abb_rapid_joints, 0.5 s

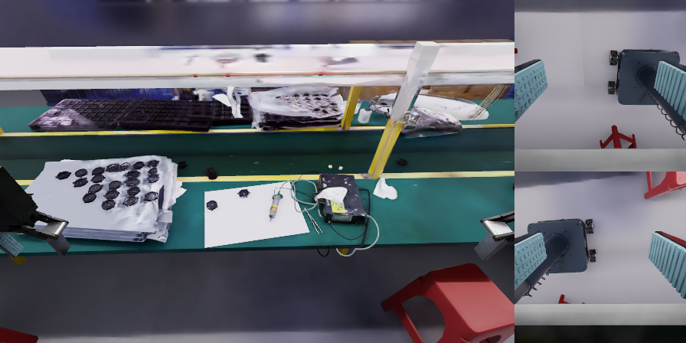R joints 31 3 -113 106 116 34, 328 -433 449, 0 4 -100, -7 -100 -4, 84. L joints -23 7 -109 78 -110 150, 370 430 397, -1 -2 -100, 2 -100 2, 84. Torso joints 351. Base. Camera 105 -2 840, 76 0 -66, 0 -100 0
T_ROB_R: MoveAbsJ [30.7,2.7,-112.7,106.4,116.4,34.0], vmax, fine, tool0;
T_ROB_R: g_MoveTo 84.4;
T_ROB_L: MoveAbsJ [-23.1,7.3,-109.3,77.9,-110.5,150.0], vmax, fine, tool0;
T_ROB_L: g_MoveTo 84.4;
Set_torso [351.0];
Set_base [0.0,0.0,0.0];

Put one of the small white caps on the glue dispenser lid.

T_ROB_L: MoveAbsJ [-23.1,7.3,-109.3,77.9,-110.4,150.0], vmax, fine, tool0;
Set_base [10.7,0.1,0.0];
